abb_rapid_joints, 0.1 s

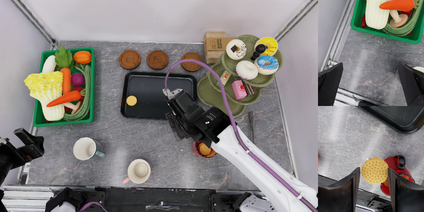R joints 39 97 81 -57 5 10, 267 -89 135, 27 14 -95, 48 -88 1, 46. L joints 40 42 52 -49 15 13, 195 420 222, 73 28 -62, 35 -94 0, 92. Camera 150 2 766, 31 0 -95, 2 -100 0
T_ROB_R: MoveAbsJ [39.4,97.0,80.9,-56.7,4.7,10.3], vmax, fine, tool0;
T_ROB_R: g_MoveTo 46.0;
T_ROB_L: MoveAbsJ [40.4,42.4,51.6,-49.2,15.2,12.6], vmax, fine, tool0;
T_ROB_L: g_MoveTo 92.2;

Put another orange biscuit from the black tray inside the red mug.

T_ROB_R: MoveAbsJ [32.6,86.7,72.6,-65.3,0.7,1.4], vmax, fine, tool0;
T_ROB_R: g_MoveTo 34.8;
